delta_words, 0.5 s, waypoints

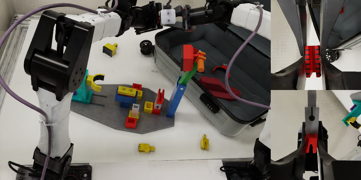R 153 458 705, -89 42 17, 20 70 -69, 20. L 128 479 717, 79 32 52, 19 68 -71, 21. Camera 710, 10 76 64, 99 -13 0

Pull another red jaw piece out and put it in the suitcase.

R left 3 up 26 near 23 ccw 3 tipleft 2 close 20 L left 3 down 22 away 16 tipnear 1 tipleft 1 close 21
